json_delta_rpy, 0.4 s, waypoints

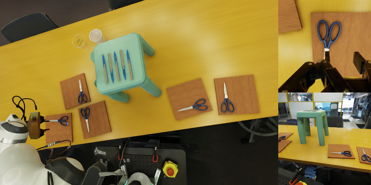R 334 576 146, 0 0 -100, -99 -12 0, 42. Camera 452 -196 965, 11 22 -97, 3 -98 -22

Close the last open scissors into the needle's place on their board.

{"arm": {"position": {"x": -3.7, "y": -4.2, "z": 11.9}, "rotation": {"roll": -0.1, "pitch": -0.2, "yaw": 0.9}}}
